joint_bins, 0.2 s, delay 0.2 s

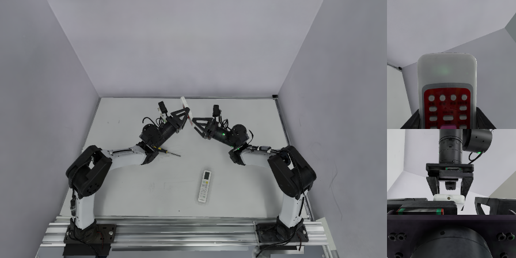R joints 33 111 59 65 -34 77, 387 -37 265, 38 91 19, -38 -3 92, 86. L joints -41 118 70 61 5 -74, 432 0 280, 66 -71 23, -37 -5 93, 54. Camera -116 -25 964, 56 -1 -83, -1 -100 0

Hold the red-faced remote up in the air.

128 128 128 127 128 127 217 128 128 128 128 128 128 34
